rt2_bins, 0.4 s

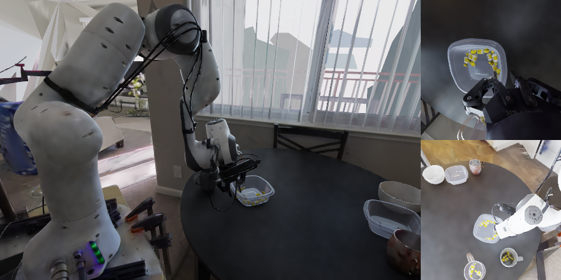R 556 66 42, 27 -8 -96, -92 26 -28, 42. Camera 21 -518 611, 53 76 -38, 82 -57 1

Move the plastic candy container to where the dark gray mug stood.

0 127 128 127 128 128 129 255
